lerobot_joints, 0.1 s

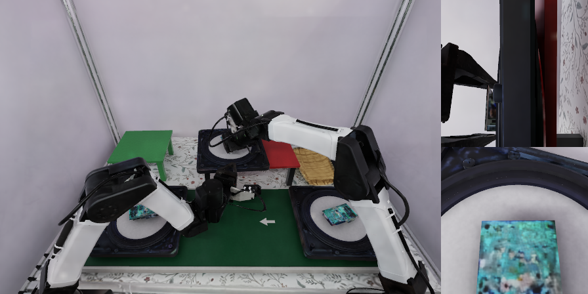R joints 42 129 117 -35 12 12, 472 -23 173, 64 29 -71, 42 -91 0, 56. L joints -60 129 63 66 -41 90, 360 -21 137, 94 -34 0, 0 1 -100, 50. Camera -200 -4 667, 80 3 -60, 2 -100 -2
{"right_j1.pos": 41.5, "right_j2.pos": 129.2, "right_j3.pos": 117.2, "right_j4.pos": -34.7, "right_j5.pos": 11.7, "right_j6.pos": 12.3, "right_grip.pos": 64, "left_j1.pos": -60.3, "left_j2.pos": 128.9, "left_j3.pos": 62.9, "left_j4.pos": 65.5, "left_j5.pos": -40.7, "left_j6.pos": 90.1, "left_grip.pos": 57}

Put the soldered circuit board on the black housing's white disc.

{"right_j1.pos": 41.6, "right_j2.pos": 128.9, "right_j3.pos": 116.8, "right_j4.pos": -34.6, "right_j5.pos": 11.7, "right_j6.pos": 12.4, "right_grip.pos": 89, "left_j1.pos": -60.4, "left_j2.pos": 129.1, "left_j3.pos": 63.1, "left_j4.pos": 65.5, "left_j5.pos": -41.3, "left_j6.pos": 90.1, "left_grip.pos": 9}
